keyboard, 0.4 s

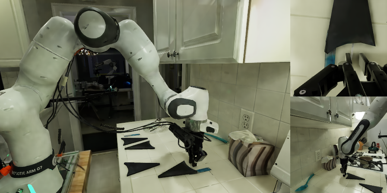R 199 446 567, -3 100 0, -32 -1 95, 20. Camera 462, -1 23 97, 100 4 0

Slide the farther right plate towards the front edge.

> f2 x1
